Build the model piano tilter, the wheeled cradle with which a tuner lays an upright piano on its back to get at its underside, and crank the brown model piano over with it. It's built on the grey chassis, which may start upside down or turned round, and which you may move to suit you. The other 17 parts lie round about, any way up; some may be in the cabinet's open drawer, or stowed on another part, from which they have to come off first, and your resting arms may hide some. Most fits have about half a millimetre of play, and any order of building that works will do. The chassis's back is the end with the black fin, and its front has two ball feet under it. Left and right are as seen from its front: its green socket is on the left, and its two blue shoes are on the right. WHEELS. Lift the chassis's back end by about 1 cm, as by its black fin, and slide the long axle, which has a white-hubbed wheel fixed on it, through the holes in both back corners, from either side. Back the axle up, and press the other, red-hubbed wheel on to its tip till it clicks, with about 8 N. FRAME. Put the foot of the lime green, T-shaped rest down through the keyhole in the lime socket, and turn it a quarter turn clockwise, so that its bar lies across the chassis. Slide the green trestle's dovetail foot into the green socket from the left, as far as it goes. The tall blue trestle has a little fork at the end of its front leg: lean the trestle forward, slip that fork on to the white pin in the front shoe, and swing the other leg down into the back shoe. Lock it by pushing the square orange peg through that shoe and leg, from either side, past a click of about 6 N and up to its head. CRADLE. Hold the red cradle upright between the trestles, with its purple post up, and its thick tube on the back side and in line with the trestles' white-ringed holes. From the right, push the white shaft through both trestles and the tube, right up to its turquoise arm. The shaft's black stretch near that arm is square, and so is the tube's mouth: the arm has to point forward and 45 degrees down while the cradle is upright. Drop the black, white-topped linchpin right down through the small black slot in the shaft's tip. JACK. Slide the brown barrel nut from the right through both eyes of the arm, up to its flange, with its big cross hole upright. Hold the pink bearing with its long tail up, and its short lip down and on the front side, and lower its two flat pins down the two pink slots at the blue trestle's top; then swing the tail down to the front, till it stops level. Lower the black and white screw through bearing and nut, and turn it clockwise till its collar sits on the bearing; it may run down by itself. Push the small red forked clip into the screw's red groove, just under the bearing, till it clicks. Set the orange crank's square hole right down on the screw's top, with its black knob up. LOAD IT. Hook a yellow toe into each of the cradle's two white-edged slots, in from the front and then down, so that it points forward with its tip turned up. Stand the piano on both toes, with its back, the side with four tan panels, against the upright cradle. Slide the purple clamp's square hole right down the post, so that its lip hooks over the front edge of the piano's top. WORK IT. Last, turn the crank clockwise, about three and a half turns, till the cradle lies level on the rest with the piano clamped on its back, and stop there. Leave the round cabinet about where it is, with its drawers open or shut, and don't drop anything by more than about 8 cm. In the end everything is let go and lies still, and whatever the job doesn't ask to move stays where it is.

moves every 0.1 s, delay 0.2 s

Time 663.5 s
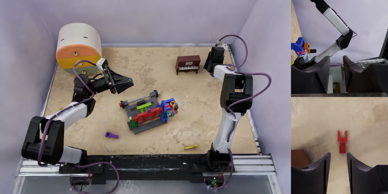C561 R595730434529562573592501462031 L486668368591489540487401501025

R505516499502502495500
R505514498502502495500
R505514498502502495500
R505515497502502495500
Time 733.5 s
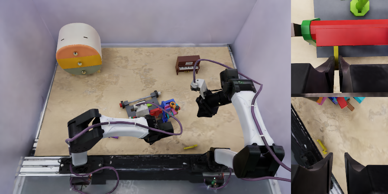C561 R558698338443581512546520586022 L496728338479574564594496535008

L502505502
L502505502
L502505502
L502505502
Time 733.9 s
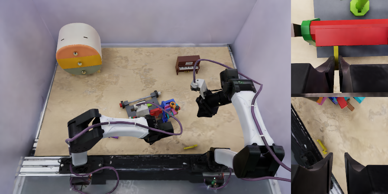C561 R558698338443581512546520586022 L496729338479574564594496535008

L502505502
L502505502
L502505502
L502503501
L502502501
L502501501
hold
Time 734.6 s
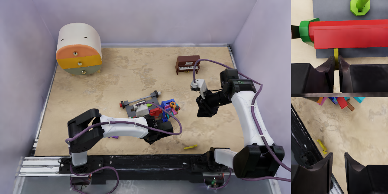C561 R558698338443581512546520586022 L496730338480575564594496535008

hold
hold
L501498501
hold
